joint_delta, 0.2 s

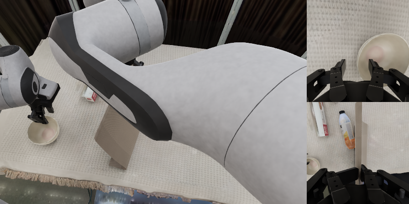R joints 20 3 22 -107 1 110 4, 426 133 355, -3 2 -100, -14 -99 -2, 0. L joints 17 15 10 -140 4 145 69, 385 467 60, -19 0 -98, -98 0 19, 45. Camera 104 -4 870, 44 7 -89, 15 -99 0

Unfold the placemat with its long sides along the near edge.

R485435477408524552444499 L500500500500500500500499
